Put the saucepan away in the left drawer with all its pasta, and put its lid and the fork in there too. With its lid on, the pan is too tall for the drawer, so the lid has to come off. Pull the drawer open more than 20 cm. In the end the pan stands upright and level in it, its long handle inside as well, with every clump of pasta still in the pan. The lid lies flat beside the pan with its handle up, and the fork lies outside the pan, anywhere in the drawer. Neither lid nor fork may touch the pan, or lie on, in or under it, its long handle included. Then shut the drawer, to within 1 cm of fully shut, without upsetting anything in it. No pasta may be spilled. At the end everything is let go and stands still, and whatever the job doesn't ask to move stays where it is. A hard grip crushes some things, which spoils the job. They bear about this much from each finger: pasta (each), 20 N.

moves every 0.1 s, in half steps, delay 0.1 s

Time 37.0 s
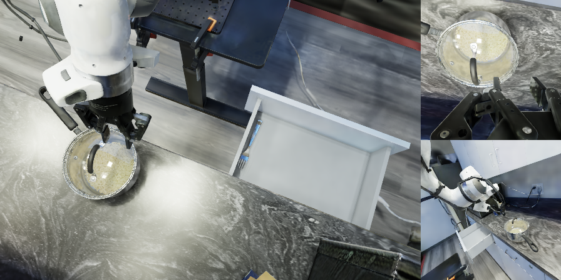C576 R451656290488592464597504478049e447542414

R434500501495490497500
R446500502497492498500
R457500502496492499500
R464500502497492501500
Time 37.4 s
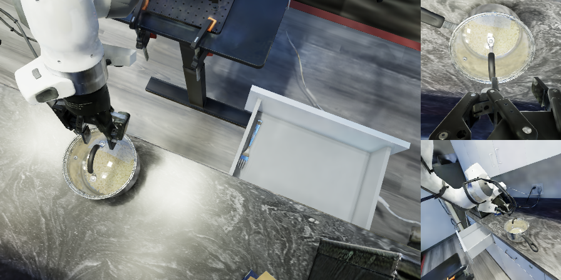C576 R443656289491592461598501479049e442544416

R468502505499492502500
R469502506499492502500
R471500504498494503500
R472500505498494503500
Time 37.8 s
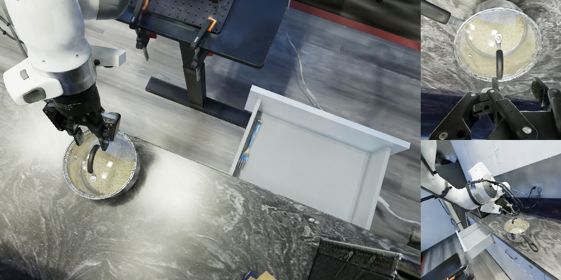C576 R439657288493591459598499481049e439546417

R471500507498494503500
R475500507501494503500
R480498508501494503500
R484498509501496503500
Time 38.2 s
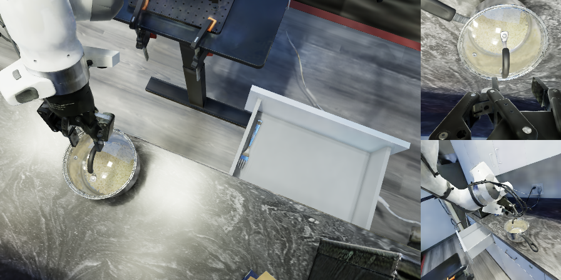C576 R437657287494591458598498482049e437547418

R488498511501496506500
R488498511501496506500
R488498511501496506500
R490498510501496506500
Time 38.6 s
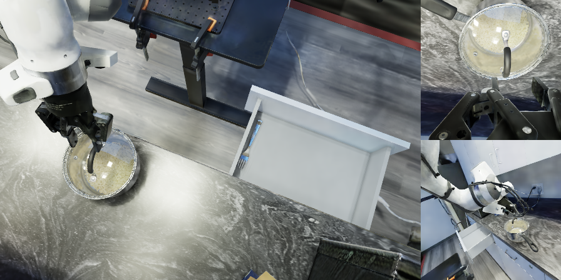C576 R436657287494590458598498483049e436548418

R493498510
R500498507
R503498507
R504500505
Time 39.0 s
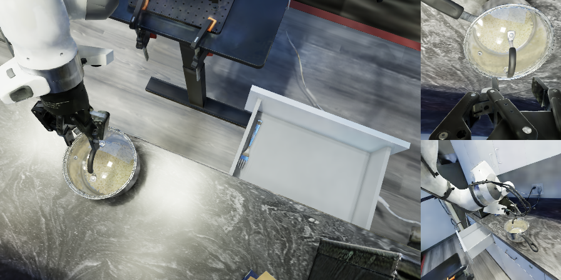C576 R435657288494590458599499484049e436548419

R502500504
hold
hold
hold
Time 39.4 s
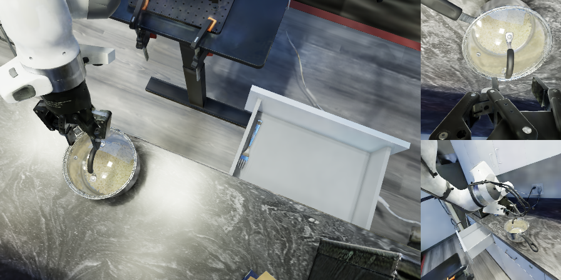C576 R435657289494590458599500485049e436548419

hold
hold
hold
hold
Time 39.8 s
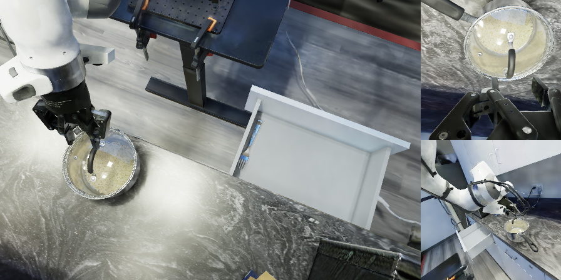C576 R435657289493591458599501485049e437547418

hold
R501518491
R500534483501504498500
R500550476
R501556467
R500552461498500499495
R501550460498500496495
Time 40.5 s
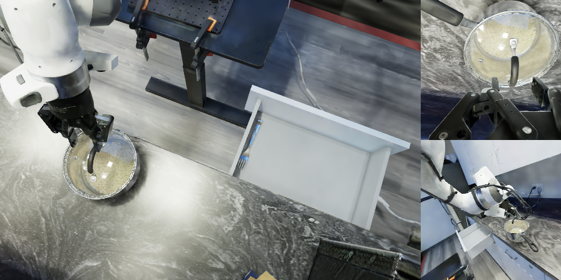C576 R435663288492591459599502483049e436548415

R502546462498500496495
R504544466
R505540472
R505534475
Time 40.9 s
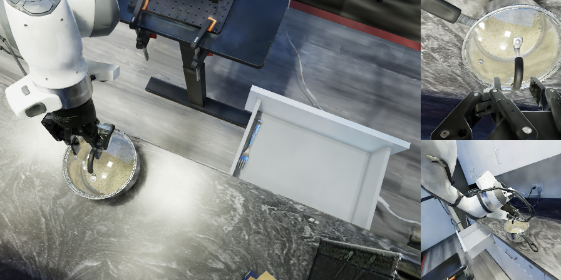C576 R434667285491591459598502483044e435551410

R506528477501500496479
R506524480501500496479
R507524483501498496481
R507524486501498496492
